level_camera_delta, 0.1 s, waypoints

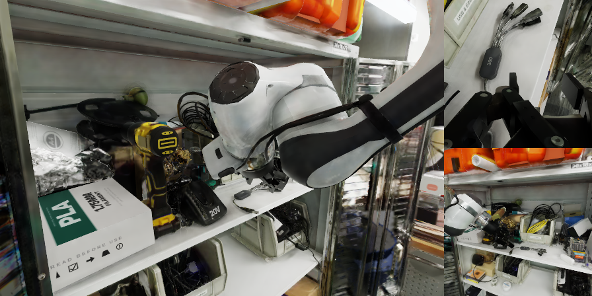R 96 215 578, 24 66 71, 87 17 -46, 53. Camera 287, 0 21 98, 100 -1 0

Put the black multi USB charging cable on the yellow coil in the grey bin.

R484496535502482489499
